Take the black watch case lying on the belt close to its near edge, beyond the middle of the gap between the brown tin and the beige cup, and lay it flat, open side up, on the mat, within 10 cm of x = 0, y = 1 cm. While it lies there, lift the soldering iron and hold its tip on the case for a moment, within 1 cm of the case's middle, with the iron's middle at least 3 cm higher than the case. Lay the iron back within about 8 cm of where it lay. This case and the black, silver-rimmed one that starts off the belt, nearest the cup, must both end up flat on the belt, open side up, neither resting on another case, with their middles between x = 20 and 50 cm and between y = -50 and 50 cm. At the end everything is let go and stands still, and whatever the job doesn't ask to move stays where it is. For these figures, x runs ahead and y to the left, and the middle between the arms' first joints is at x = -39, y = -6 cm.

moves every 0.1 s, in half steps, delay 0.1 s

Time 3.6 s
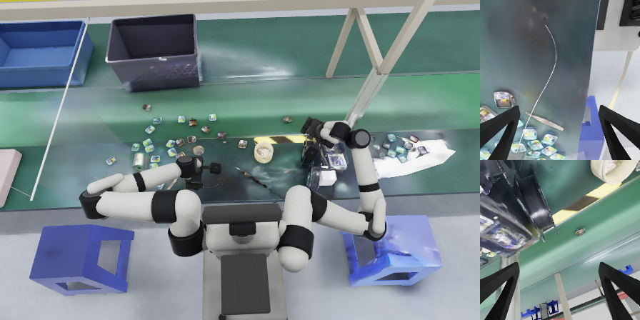C563 R573744402493591542413474542089e605726305 L454773364499600498505498400089e401686311

R455516546496504501500e488496550
R447518543496500501500e486494551
R441514540496498499500e483492551
R435510534497498497500e483488551
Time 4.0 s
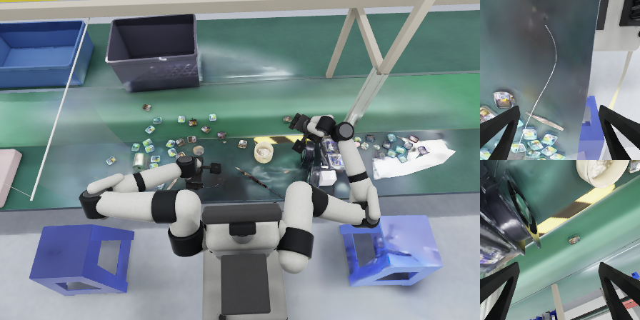C563 R562750409492593537414475544089e602726314 L454773364499600498505498400089e401686311

R431508530497496494500e483486548
R432510526500494492500e482484547
R432508520501492490500e482482544
R432506515501492490500e482480541
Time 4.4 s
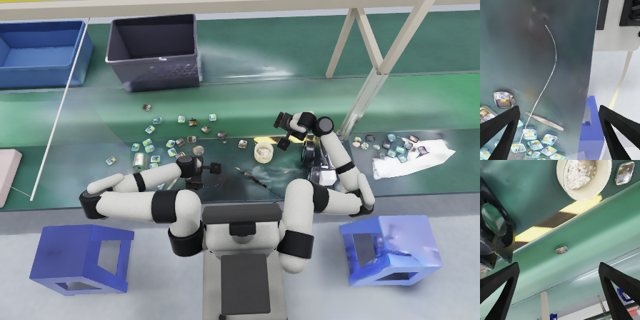C563 R548754413496594534410481540089e598724323 L454773364499600498505498400089e401686311

R434502510501492490500e481478540
R438502509503492489500e480476537
R443502506504492487500e482476533
R448502502504492487500e482478530
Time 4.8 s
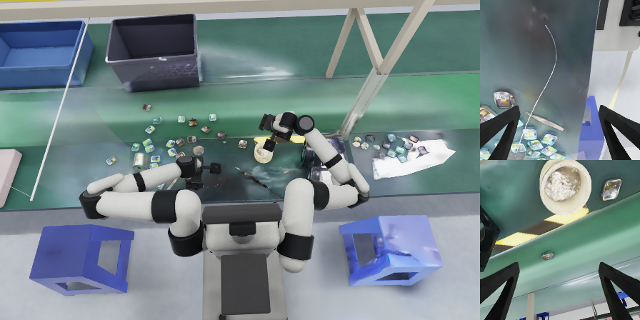C563 R535757413501594534407488535089e594720330 L454773364499600498505498400089e401686311

R452500500507490487500e483478526
R459500499507492487500e486478523
R466502497506492489500e486480520
R472500497504494490500e489482517
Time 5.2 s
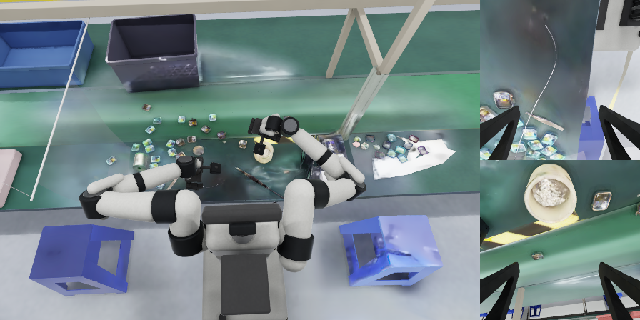C563 R525758412506593537404495528089e591716335 L454773364499600498505498400089e401686311

R476500499506496491500e489484514
R482500499504496493500e492486511
R489500500503496494500e496490507
R497498503e499492504
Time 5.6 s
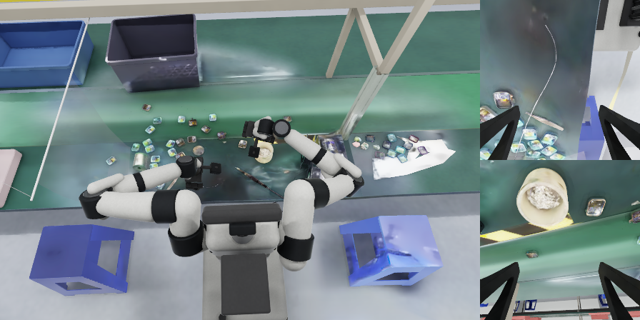C563 R521759411509592539403499525089e590714337 L454773364499600498505498400089e401686311

Re499496501
hold
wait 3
R480518514501500499492
R461536526503500500492
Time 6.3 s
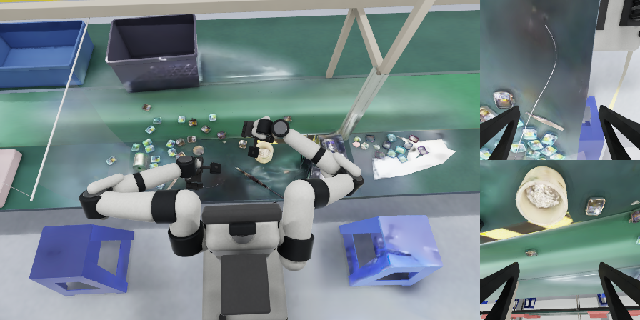C563 R521759413511591540403501525086e588714338 L454773364499600498505498400089e401686311

R462528516e472498523
R461530514500498503488e472490523
R465530530503502497487
R451536539504502499493
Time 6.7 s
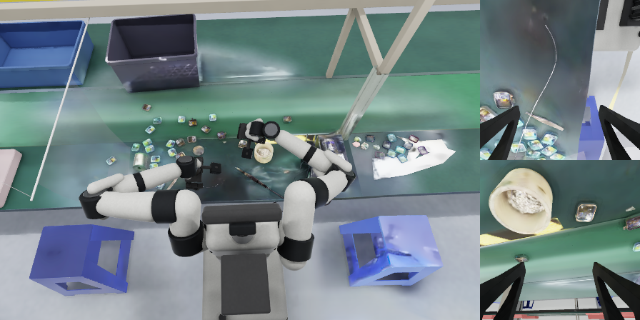C563 R514767418511591541403500526067e582716342 L454773364499600498505498400089e401686311

R456526513
R466534512500498503493e472500517
R478548517500500500492e470500516
R475554517501500499495
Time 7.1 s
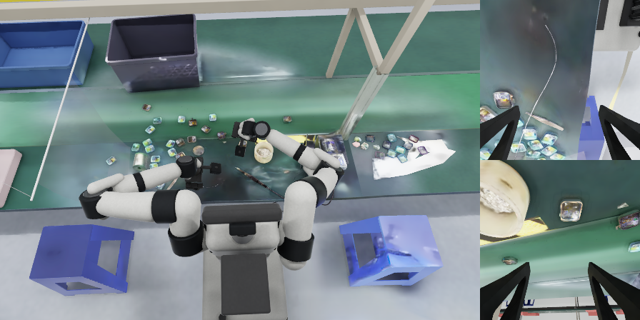C563 R507775421511590541403501525060e575718346 L454773364499600498505498400089e401686311

R472534514
R480532506
R492534500
R499532499
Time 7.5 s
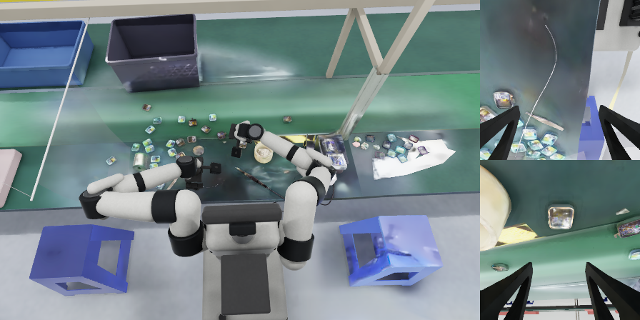C563 R504781424511590543403500525059e570721348 L454773364499600498505498400089e401686311

R497526500
R496520499
R496516499
R497516497e494498503
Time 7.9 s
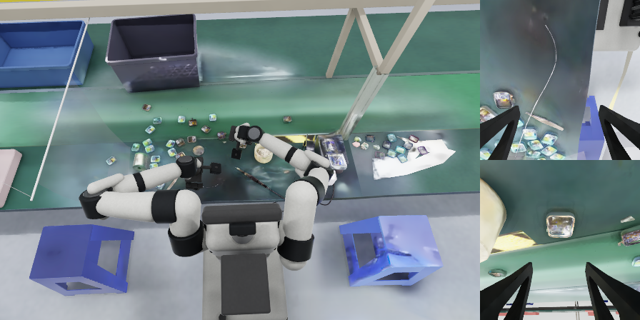C563 R503785424511590543403500525059e569722348 L454773364499600498505498400089e401686311

R499516499e494496503
R499514499
R497508503
R497504503
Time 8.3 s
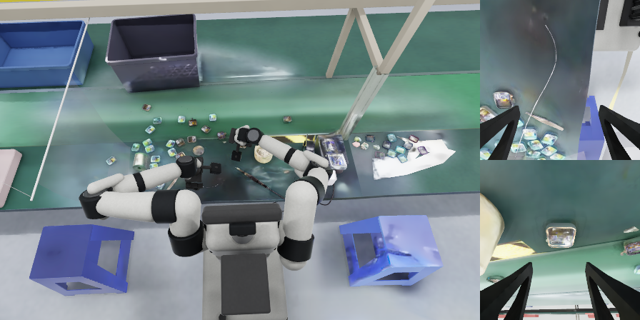C563 R503788423511590542403500525059e568722348 L454773364499600498505498400089e401686311

hold
hold
hold
R499518499499502501500
R499534499497504500500
